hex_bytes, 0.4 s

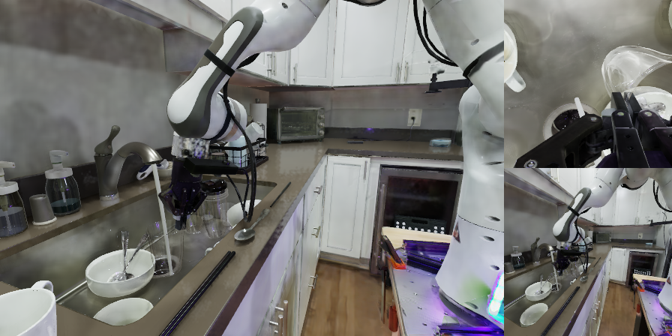R -178 284 599, -15 98 -13, -65 -20 -74, 6. Camera 278, 0 23 97, 100 0 0

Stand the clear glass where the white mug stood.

61C5F68108338087EFFFA
